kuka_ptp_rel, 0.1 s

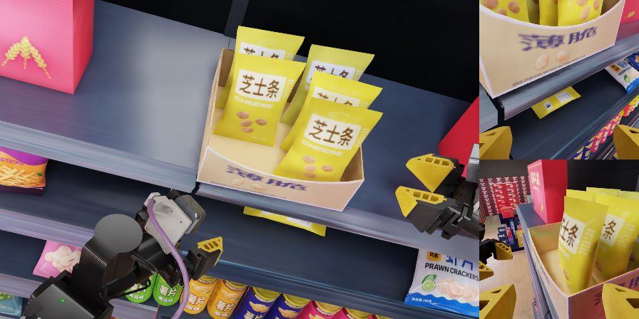R joints -9 78 75 2 -79 0, 342 -172 424, 35 94 -1, 94 -35 -4, 57. L joints -25 44 33 3 15 0, 267 107 288, 76 -64 -13, -64 -77 3, 68. Camera -174 155 984, 64 -10 -76, 13 -96 24

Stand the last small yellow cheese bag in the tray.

R: PTP_REL {A1 -1.27, A2 -3.67, A3 -2.63, A4 -1.59, A5 1.59, A6 -0.22}
R: GRIP(62.9)
L: PTP_REL {A1 -4.39, A2 1.60, A3 -1.81, A4 3.31, A5 -5.40, A6 -0.47}
L: GRIP(69.0)
